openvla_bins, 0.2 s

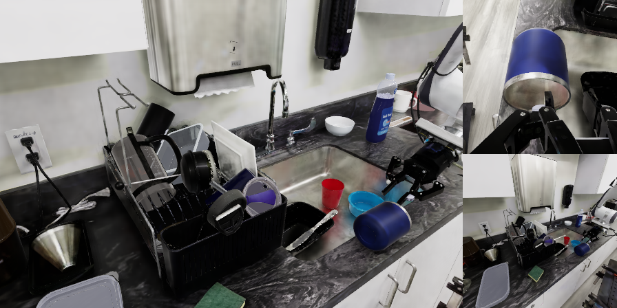R 405 105 765, -74 67 -9, -55 -53 65, 37. Camera 690, -1 -88 -48

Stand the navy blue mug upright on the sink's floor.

128 128 128 128 129 128 107
